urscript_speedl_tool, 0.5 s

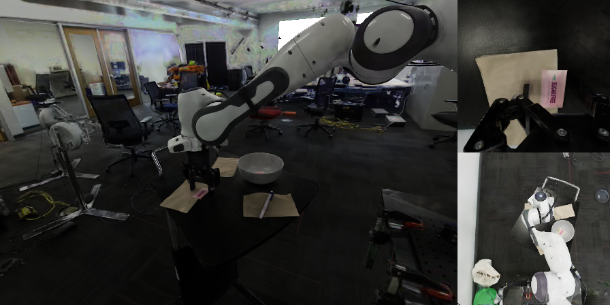R -112 443 646, 0 100 0, 88 0 -48, 74. Camera 455, -2 42 91, 100 4 0

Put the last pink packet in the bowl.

speedl(in_tool([0.001, -0.002, 0.000, 0.01, 0.01, -0.01]), a=5)
rq_move(158)
